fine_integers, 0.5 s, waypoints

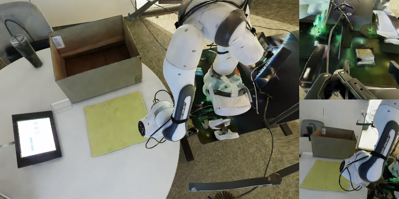R 195 236 117, -86 -10 -51, -12 99 1, 66. Camera 508 537 1062, -9 -45 -89, -98 20 0
19530,23644,11662,1351,-20991,571,6644

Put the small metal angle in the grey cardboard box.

11717,23062,6538,1263,-21107,486,6681
